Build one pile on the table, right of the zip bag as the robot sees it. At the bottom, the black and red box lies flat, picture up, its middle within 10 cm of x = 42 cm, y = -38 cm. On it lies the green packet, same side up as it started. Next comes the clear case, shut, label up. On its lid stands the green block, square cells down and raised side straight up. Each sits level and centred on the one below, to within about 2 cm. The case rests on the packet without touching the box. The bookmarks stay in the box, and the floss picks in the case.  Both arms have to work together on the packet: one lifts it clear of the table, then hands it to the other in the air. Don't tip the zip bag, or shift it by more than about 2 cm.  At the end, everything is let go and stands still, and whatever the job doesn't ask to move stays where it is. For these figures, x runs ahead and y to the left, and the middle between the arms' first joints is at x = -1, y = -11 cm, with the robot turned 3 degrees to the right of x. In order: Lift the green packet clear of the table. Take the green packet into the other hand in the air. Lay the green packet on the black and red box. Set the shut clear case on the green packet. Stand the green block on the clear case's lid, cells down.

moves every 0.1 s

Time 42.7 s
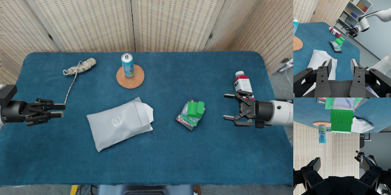C566 R575666313405521524475499403085e589563235 L424648305596525509522444420040e416552227

done
